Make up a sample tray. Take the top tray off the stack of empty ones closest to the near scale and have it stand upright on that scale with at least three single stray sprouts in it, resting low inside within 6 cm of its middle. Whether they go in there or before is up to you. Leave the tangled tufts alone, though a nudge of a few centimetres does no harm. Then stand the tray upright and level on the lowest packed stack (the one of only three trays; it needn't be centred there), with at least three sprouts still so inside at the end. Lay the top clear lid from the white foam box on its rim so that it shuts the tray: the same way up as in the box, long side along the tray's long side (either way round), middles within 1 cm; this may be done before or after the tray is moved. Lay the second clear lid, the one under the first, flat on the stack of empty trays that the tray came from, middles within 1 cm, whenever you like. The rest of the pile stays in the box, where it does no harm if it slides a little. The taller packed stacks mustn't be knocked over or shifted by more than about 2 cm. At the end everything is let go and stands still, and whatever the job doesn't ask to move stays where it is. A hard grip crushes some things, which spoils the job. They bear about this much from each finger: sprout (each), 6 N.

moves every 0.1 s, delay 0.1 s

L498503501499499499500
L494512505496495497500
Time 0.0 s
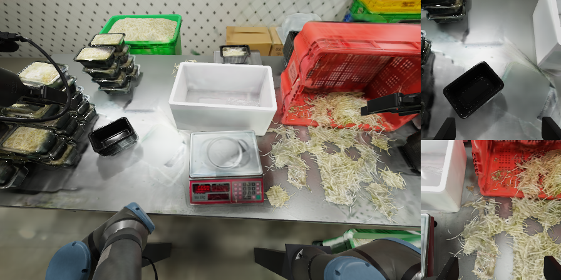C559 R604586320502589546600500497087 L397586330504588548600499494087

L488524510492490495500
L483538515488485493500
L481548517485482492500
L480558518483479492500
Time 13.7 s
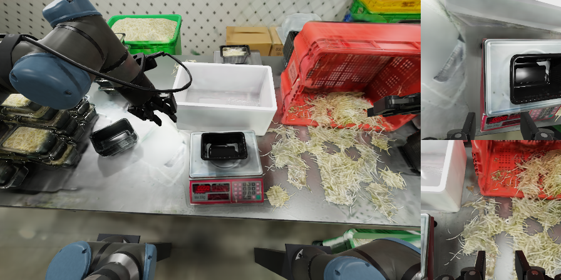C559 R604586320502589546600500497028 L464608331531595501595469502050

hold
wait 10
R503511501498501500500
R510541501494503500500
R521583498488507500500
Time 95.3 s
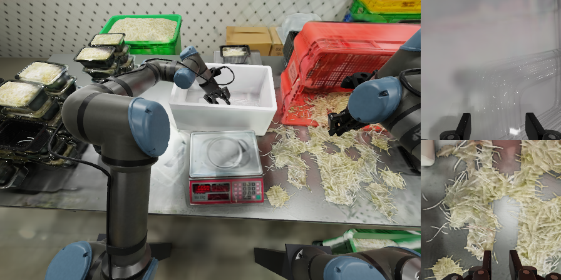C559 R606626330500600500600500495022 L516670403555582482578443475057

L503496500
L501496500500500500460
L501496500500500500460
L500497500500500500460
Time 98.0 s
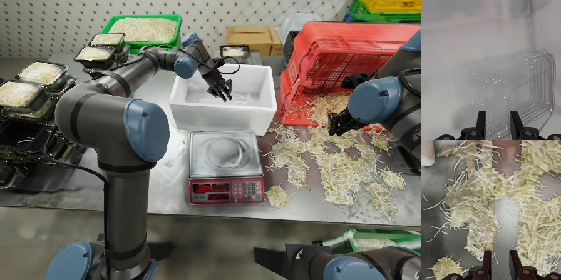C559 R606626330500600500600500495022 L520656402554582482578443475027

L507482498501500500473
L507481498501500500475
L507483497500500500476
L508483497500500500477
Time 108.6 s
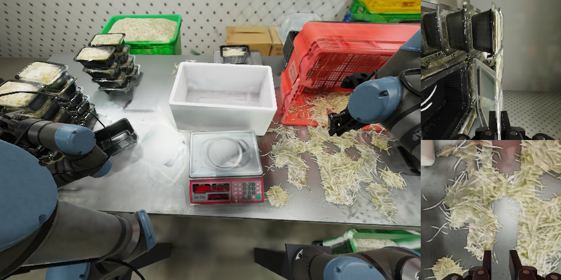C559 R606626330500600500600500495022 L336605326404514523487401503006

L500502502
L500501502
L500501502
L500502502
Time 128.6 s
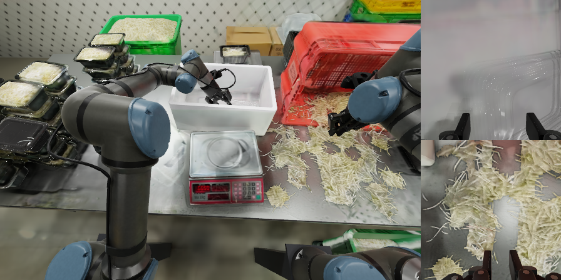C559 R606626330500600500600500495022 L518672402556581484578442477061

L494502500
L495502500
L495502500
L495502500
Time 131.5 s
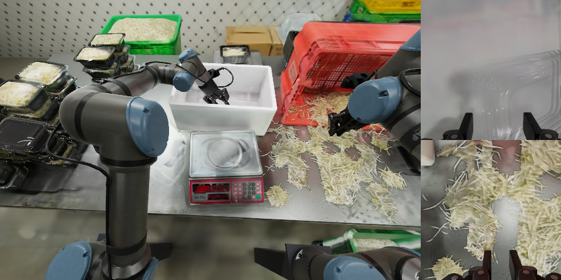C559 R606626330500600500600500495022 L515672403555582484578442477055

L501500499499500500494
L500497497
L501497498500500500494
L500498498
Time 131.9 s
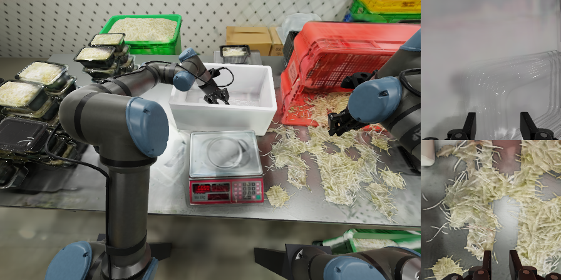C559 R606626330500600500600500495022 L516671403555582484578442477049

L501498499500500500494
L501498499
hold
hold
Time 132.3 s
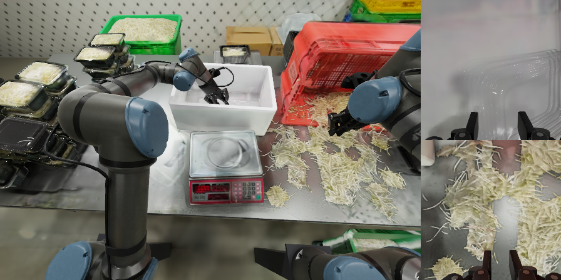C559 R606626330500600500600500495022 L516670403555582483578442477044

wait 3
L501498500
L501498500500500501495
L502497500500500500495
L501498500501500500494
hold
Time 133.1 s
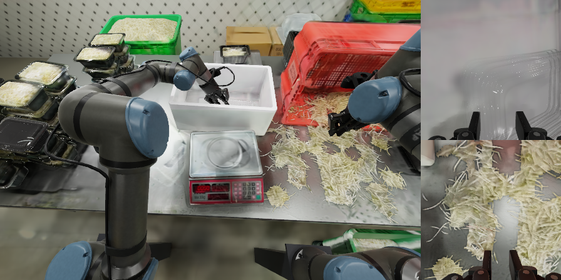C559 R606626330500600500600500495022 L516670402555582483579442477039

hold
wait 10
L500498500
L500496500
L500496500499500500462
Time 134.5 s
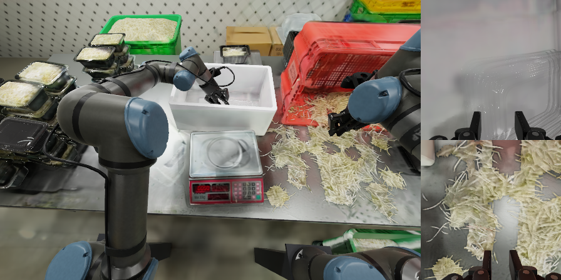C559 R606626330500600500600500495022 L516669402555582484579443477038

L500497500500500500462
L500498501500500500463
L500500500500500500464
L500500500500500500464
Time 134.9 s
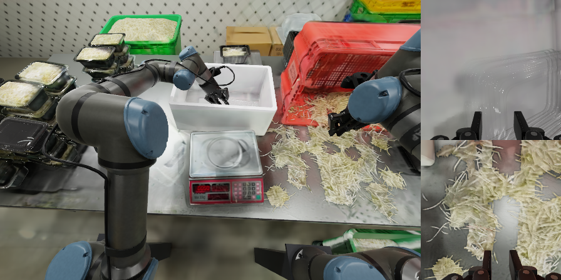C559 R606626330500600500600500495022 L516668402555582484579443477036

L500500501500500500464
hold
hold
hold
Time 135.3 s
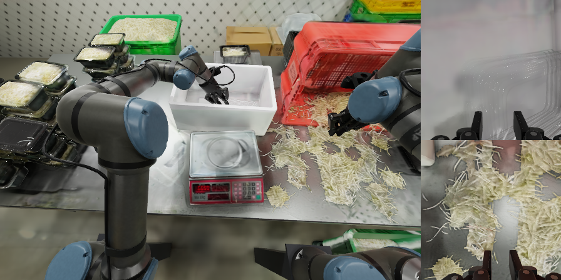C559 R606626330500600500600500495022 L516668402555582484579443477036

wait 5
L500494500
L499488500
L499484500
L500481500501500500466
L502481500501500500468
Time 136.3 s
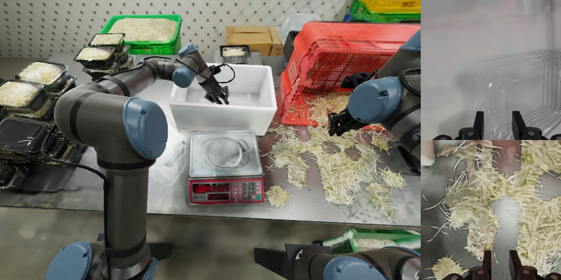C559 R606626330500600500600500495022 L516666402555582483579443477032

L503480500500500500469
L503481500500500500471
L504481500500500500473
L505481499501500500474
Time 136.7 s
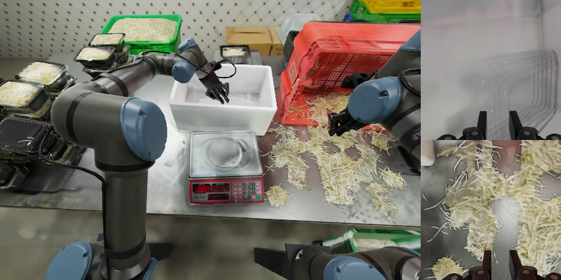C559 R606626330500600500600500495022 L517660402555582483579443477025

L506481499501500500475
L505481498501500500477
L504483499500500499478
L505483499500500499479
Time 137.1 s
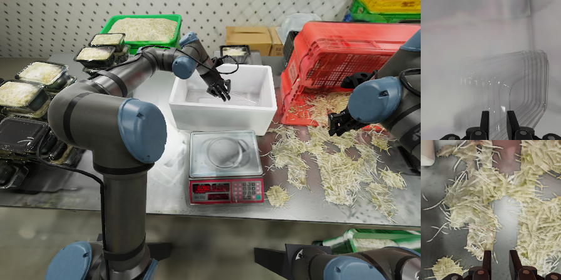C559 R606626330500600500600500495022 L518654402555582483579443477020

L507483499500500500480
L508482498501500500481
L508481498501500500482
L508481497501500500483
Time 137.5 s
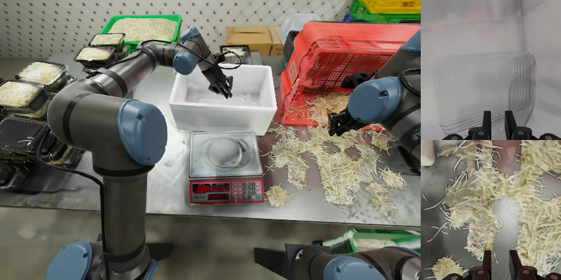C559 R606626330500600500600500495022 L520650401555582483579443477017

L508481498
L506486498
L506487499
L508486498
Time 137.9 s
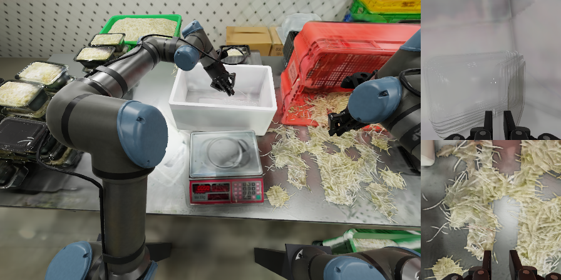C559 R606626330500600500600500495022 L523645400554582483579443477014

L510483497
L510483497
L510482497
L510482497
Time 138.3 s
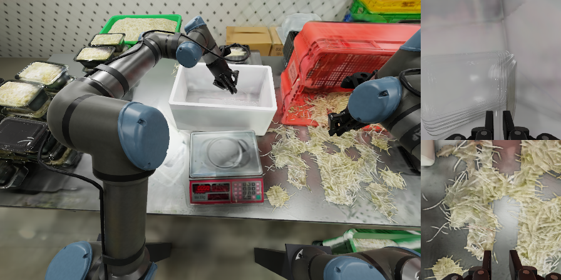C559 R606626330500600500600500495022 L526640400554582483579443477012

L510483497
L510484497
L511484497
L512486496500500499491
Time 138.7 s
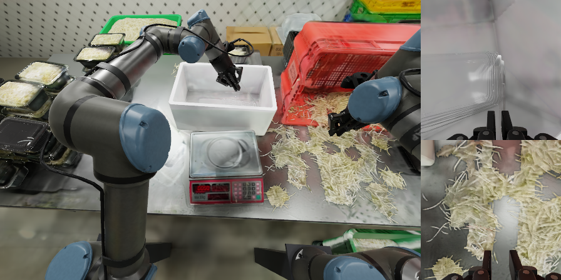C559 R606626330500600500600500495022 L529636399554582483579443477009

L512485496500500499491
L512486496500500499492
L512487496500500500493
L512488497500500500493
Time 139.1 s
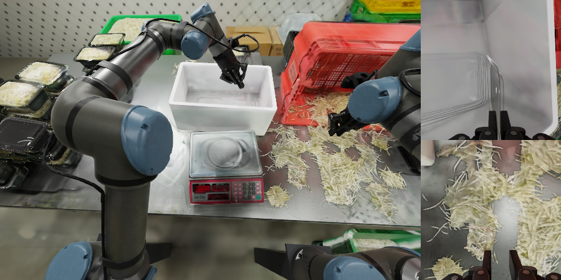C559 R606626330500600500600500495022 L533631397555582483579443477006

L507492498500500500494
L503496499
hold
hold
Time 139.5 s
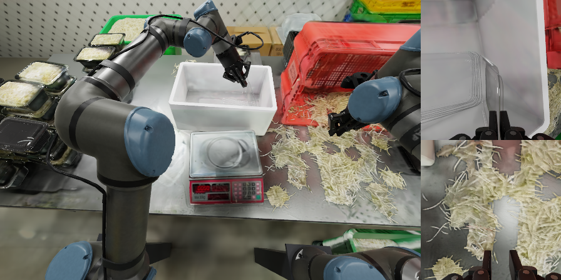C559 R606626330500600500600500495022 L536629397555582483579443477006

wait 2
L496495501501498500495
L491492502502496500495
L486489503502494500494
L485489504502494499495
L486489504502494499495
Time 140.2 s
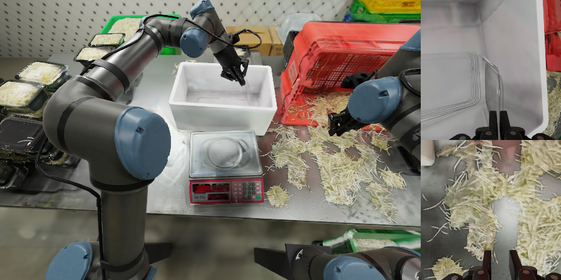C559 R606626330500600500600500495022 L533627397556582487580443480006

L486490503502495499495
L486490503502495500495
L488492503502496500495
L489492502502495500495
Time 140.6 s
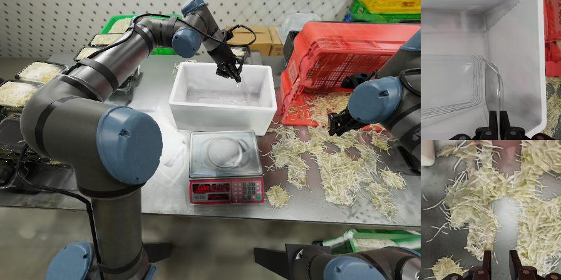C559 R606626330500600500600500495022 L528623398557582494580443484006

L488492501502495500495
L485490501502494500495
L485490502502494500495
L485490502502494499495
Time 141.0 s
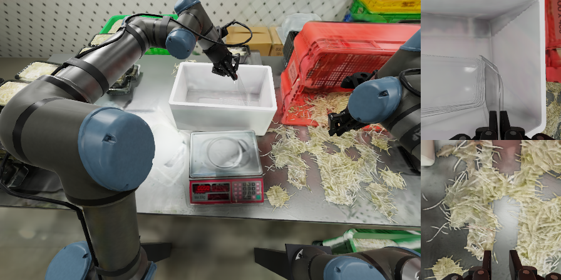C559 R606626330500600500600500495022 L524620399557582499581443488006

L485491501503494499495
L485490501503494499495
L485491500503494500495
L485491500502494500495
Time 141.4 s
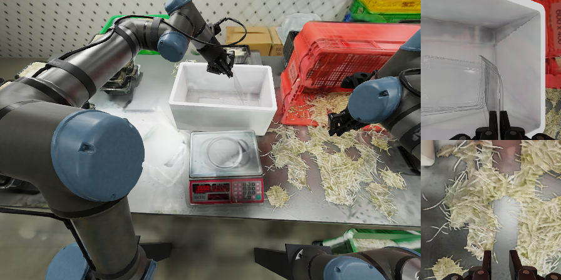C559 R606626330500600500600500495022 L518617399558581506581442492006

L485492499503494500495
L485491500503493499495
L485491500503494500495
L484491500502494500495
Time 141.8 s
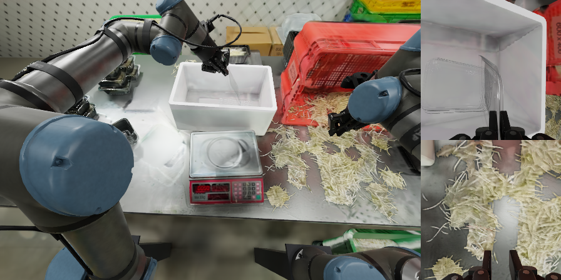C559 R606626330500600500600500495022 L513614399558580514581442497006

L487492499502495500495
L486493498503494499495
L486493498503494499495
L484492498503493499495
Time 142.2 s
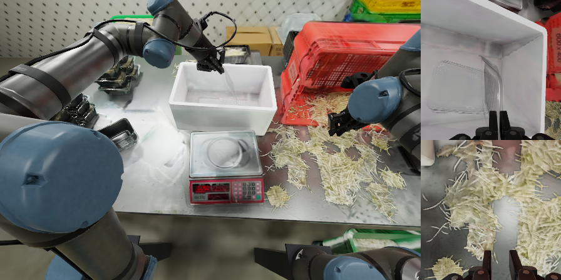C559 R606626330500600500600500495022 L509612398557580519581442500006

L484492498503494500495
L485492498503494500495
L484493498503494500495
L489494499502495499495
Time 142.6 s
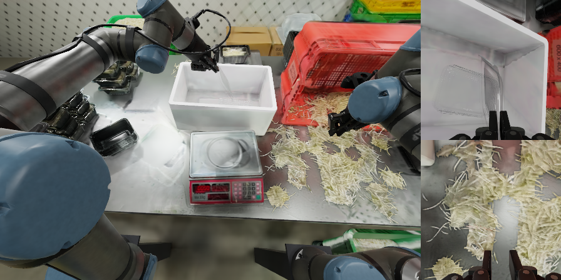C559 R606626330500600500600500495022 L503609397556579526581441504006

L488495498503495499495
L488494497503495499495
L484493496504493500495
L484492496504493500495
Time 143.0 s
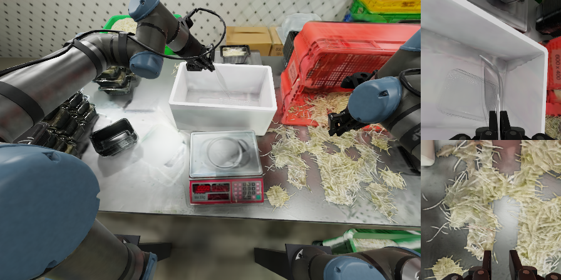C559 R606626330500600500600500495022 L498607396555577534580440508006

L484493496504493500495
L485493497504494499495
L486494497504494499495
L485493496504493499495
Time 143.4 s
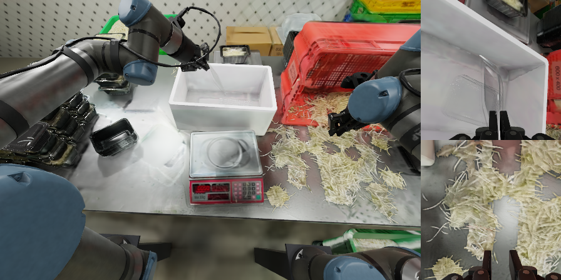C559 R606626330500600500600500495022 L494604395552575541579439511006

L485493495504493500495
L484493496504493500495
L485493496505493500495
L487495497504494499495
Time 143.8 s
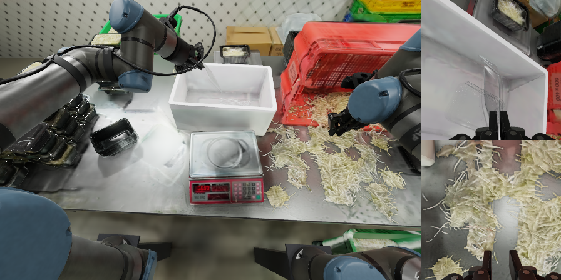C559 R606626330500600500600500495022 L489602394549572549577438514006

L488494496504494500495
L487494497504494500495
L485492496505493500495
L485493496505493499495
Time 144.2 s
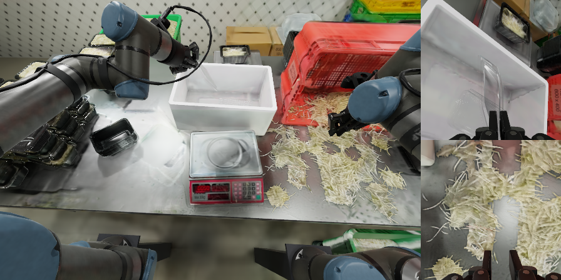C559 R606626330500600500600500495022 L484600392544569557576437517006

L484493495505493499495
L489495497504495500495
L490494497504495500495
L489493498505495500495
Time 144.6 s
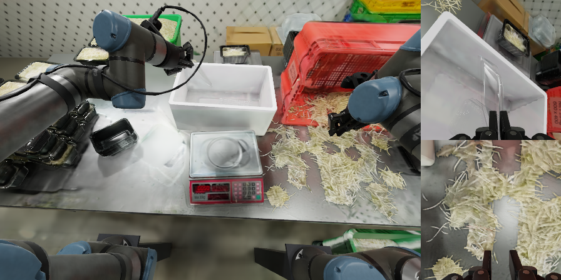C559 R606626330500600500600500495022 L480598391541565564574435519006

L486492496506493500495
L485492496506493500495
L487492496505493500495
L487492496506494500495
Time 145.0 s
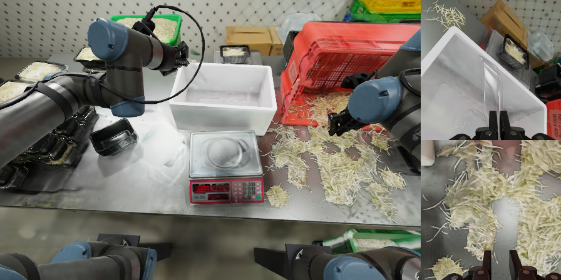C559 R606626330500600500600500495022 L475595389536561571572434520006

L486491497506493500495
L486491497507493500495
L486490497506492499495
L489493497505494500495
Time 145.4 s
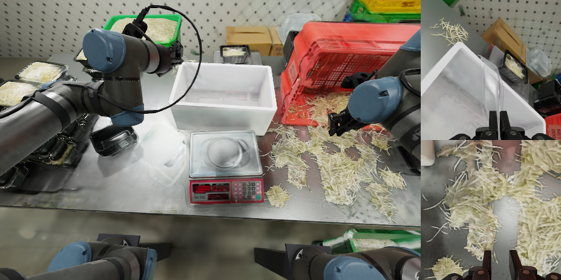C559 R606626330500600500600500495022 L470592388529555578570432521006

L488495497504494499495
L486497497505493499495
L483498497505492498495
L482498497505492499495
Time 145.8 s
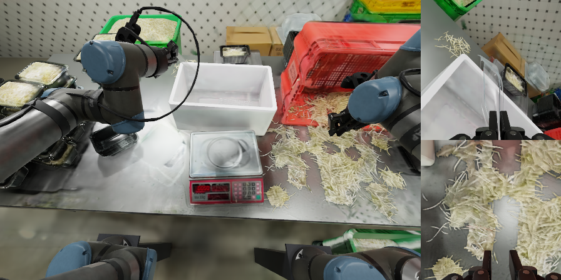C559 R606626330500600500600500495022 L465590387522549584567430523006

L486498497504493499495
L486500497504493498495
L485503497503493498495
L483504497503493497495
